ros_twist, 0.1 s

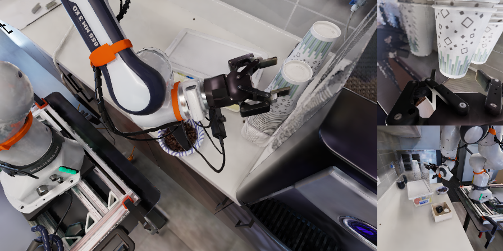R 473 -350 300, 72 -64 29, 66 75 1, 78. Camera 128 -406 636, 33 32 -89, 68 -73 -1

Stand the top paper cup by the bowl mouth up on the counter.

twist: {linear: {x: 0.021, y: -0.017, z: 0.000}, angular: {x: 0.00, y: 0.00, z: 0.00}}
gripper: {position: 0.078}
